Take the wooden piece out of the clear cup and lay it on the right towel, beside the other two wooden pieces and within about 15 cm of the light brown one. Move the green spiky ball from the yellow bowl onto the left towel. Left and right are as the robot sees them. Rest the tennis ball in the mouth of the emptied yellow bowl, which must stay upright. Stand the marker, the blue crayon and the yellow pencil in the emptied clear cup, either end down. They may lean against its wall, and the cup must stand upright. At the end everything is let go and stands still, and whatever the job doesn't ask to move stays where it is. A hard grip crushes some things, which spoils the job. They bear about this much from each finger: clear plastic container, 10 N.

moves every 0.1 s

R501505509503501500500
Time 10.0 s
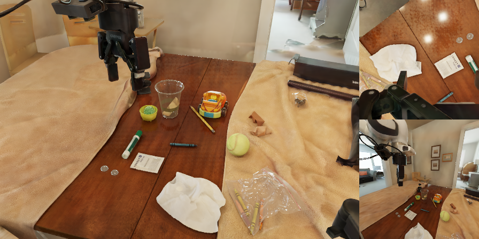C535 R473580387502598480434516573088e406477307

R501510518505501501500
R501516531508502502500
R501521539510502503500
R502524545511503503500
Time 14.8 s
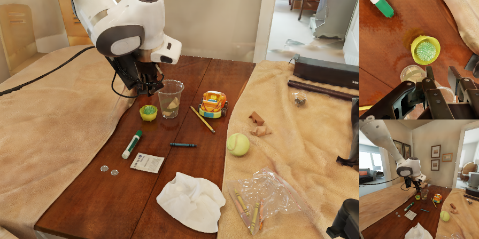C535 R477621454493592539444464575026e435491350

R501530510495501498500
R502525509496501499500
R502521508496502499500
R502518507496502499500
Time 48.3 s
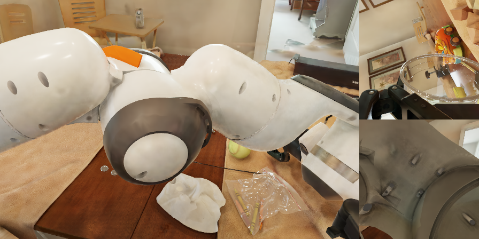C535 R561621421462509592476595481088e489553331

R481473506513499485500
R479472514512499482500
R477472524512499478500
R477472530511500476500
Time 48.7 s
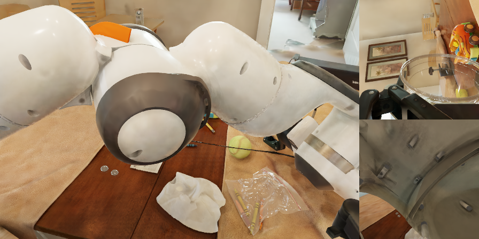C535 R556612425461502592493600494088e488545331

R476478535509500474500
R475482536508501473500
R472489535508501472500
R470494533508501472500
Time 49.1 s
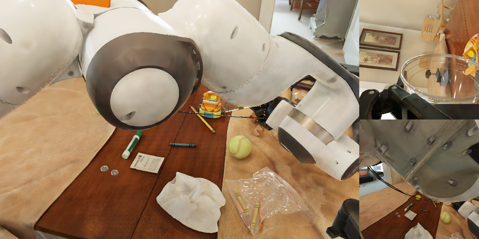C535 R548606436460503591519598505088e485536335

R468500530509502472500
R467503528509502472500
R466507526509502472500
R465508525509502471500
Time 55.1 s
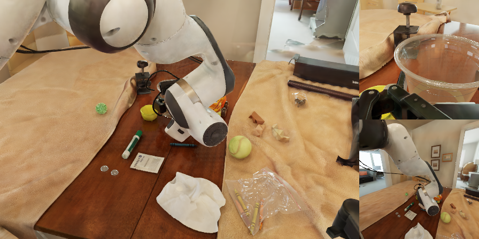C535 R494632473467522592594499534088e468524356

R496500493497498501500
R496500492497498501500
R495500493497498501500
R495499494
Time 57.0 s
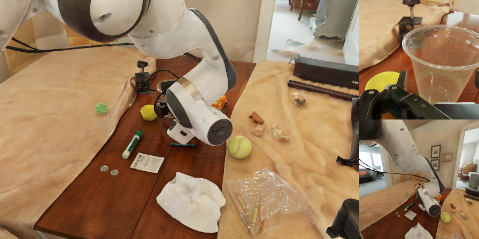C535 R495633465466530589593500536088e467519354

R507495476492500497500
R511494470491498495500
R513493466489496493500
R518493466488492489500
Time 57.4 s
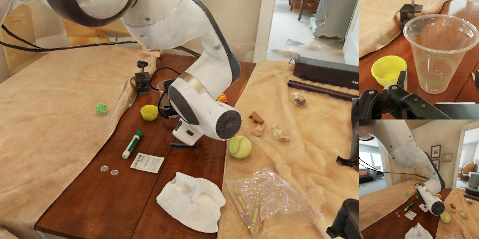C535 R499632457465540585592498538088e465514351

R521492469487489486500
R523493472486486485500
R523494475485485484500
R525496478485484483500
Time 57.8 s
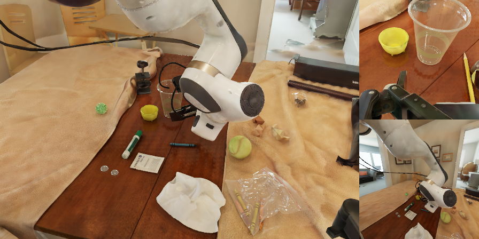C535 R507630446462557573585491551088e462509349

R526497480486484483500
R526498480486484483500
R527499479486484483500
R527500479486483483500
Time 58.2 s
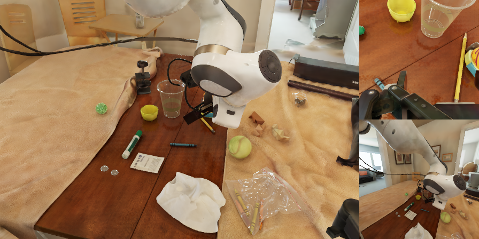C535 R515629437463574556574486566088e460507350

R527499479486483483500
R527499479486483483500
R528499479486483483500
R527499479486483483500
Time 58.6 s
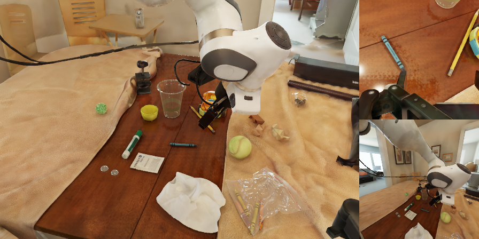C535 R524628429470587539559485580088e457506351

R527499479486483483500
R527500479486483483500
R527499478486483484500
R526499479486483485500
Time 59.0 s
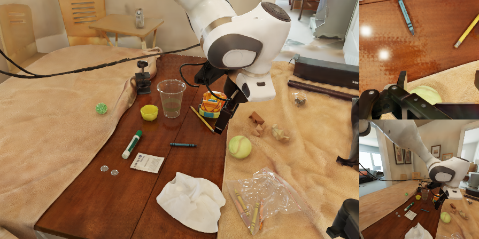C535 R532627421481596521543489590088e455505353

R523500481488485486500
R519500485489487488500
R514501488491488491500
R511501491493490493500
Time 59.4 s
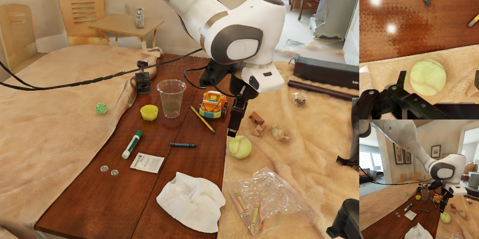C535 R539626415492599509531494595088e453505355

R508502493494491494500
R507502493495492495500
R506503494495492496500
R504504494496493497500
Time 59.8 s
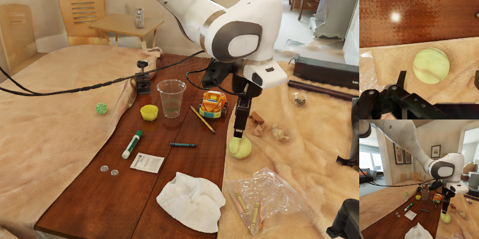C535 R542626413497600504526497596088e452505355

R503504495496493497500
R503504495496493497500
R501505496497494498500
R499506498498495499500
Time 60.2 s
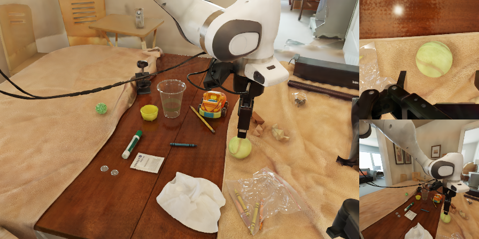C535 R543625411500600501524499597088e452505356

R497506499498495500500
R497506499498495500500
R497505500499496500500
R497505500499496501500
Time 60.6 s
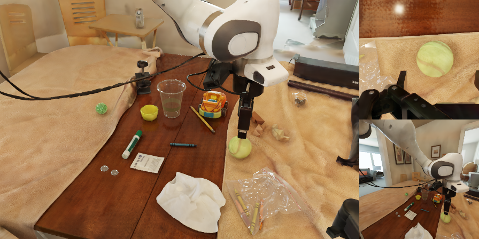C535 R543626411501600500523499597088e452505356

R497505500499496501500
R499504500
R500503500
R500503501
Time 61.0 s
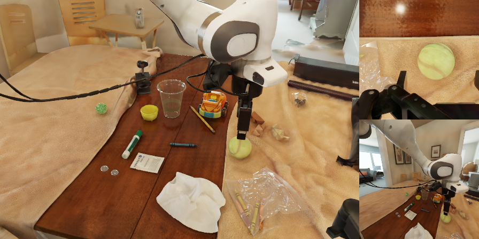C535 R543626411500600500519500598088e452505356

R500502501
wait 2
R501499502
R501499502
R501499502
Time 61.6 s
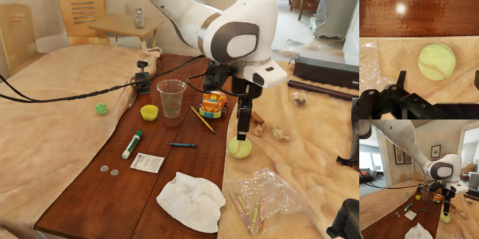C535 R543627411500600500519500598088e452505357

hold
hold
hold
hold
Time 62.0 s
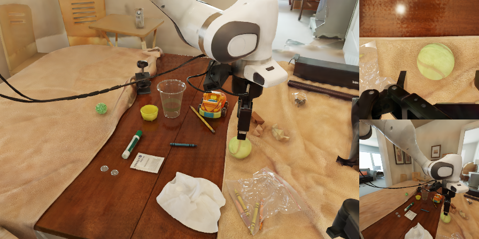C535 R543627411500600500519500598088e452505357

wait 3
R501510500
R502520501
R503528502
R504531503
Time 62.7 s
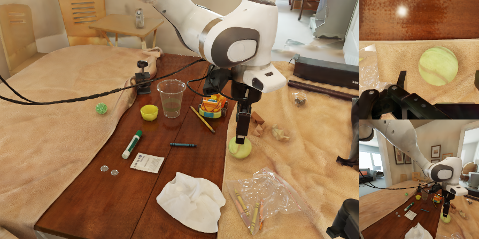C535 R542631411498600499520502598088e453507358

R506529505
R506521505
R505516505
R504512505503500498500
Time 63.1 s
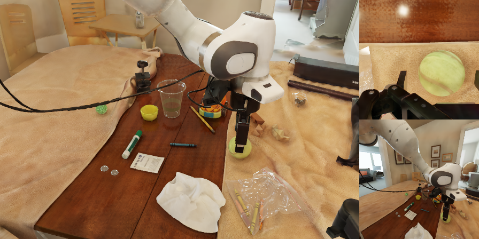C535 R542638411499600497520503598088e455511361

R504510505503500498500
R503510504503500498500
R503510503
R502510503
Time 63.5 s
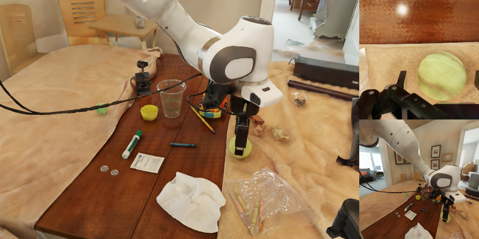C535 R543640411499600498520502598088e455512361

R502510502
R502508502
R502505502
R502503503502499499460
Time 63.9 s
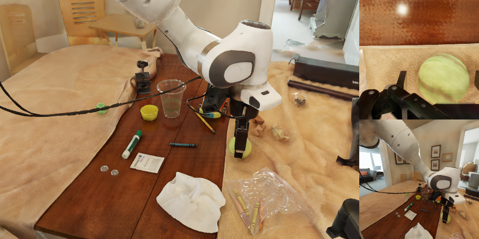C535 R543642411499600498520502598087e455513362

R502501503502499499460
R502501503503500499460
R503501503502500499460
R502501502502500499460
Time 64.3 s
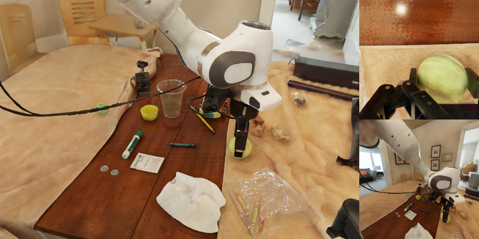C535 R543643412500600499520501598064e456513362

R502501501502500499460
R501500501501499499460
hold
hold
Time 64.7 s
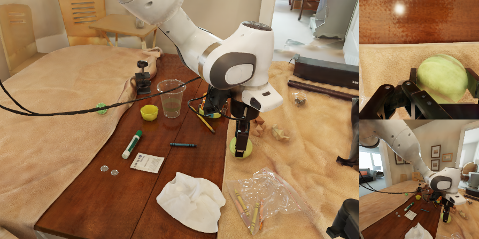C535 R543643412500600500520500598064e456513361

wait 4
R498500499
R498500498
R498500498
R498500498
R498500498
R498500498
R498489498500499500490
R498479498500497500490
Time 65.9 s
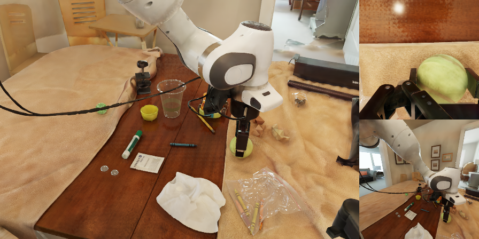C535 R544642412501600500519500598064e456513361

R492468500499495500490
R484459501499493501490
R469463504499492502490
R454471505498492502490
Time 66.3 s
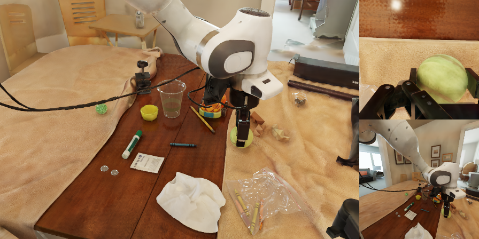C535 R542635415502600502513498599064e454509359

R445481505498492502490
R441488505497492502490
R442491505497493501490
R445492504498493501490
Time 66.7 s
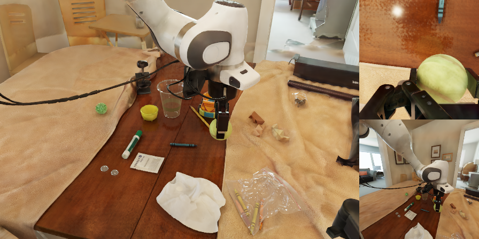C535 R527633420500600501504499600064e447503358

R447491503498494500490
R448491503498495500490
R448490503498495500490
R448490504498496500490
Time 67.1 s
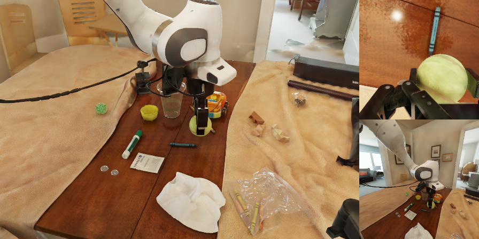C535 R513632425500600501495499600064e442499357

R449490506498496500490
R450490506499496500490
R451491508499496500490
R452491508498496500490
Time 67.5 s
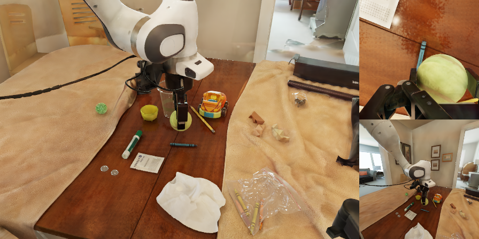C535 R499632430499600502487498599064e437496357

R453491510498496499490
R454492512498496499490
R457492516498496499490
R459492518498495499490
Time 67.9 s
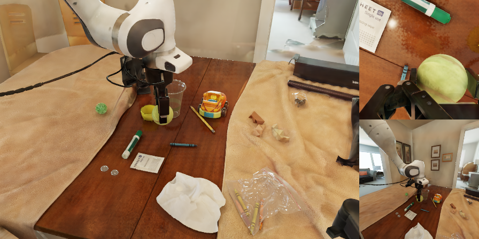C535 R486631437500600501480499598064e432495357

R465493523498495499490
R469493527498495499490
R478493531498496499490
R486495531498497499490
